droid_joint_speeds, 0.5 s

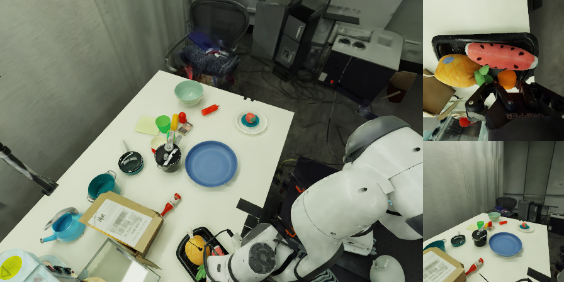R joints 51 17 -5 -145 -20 184 -1, 351 409 41, 24 26 -94, -91 39 -12, 46. Camera 349 433 955, 25 -51 -83, -90 -44 0

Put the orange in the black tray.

[0.01, 0.01, -0.01, 0.00, -0.01, 0.00, 0.00, 0.36]
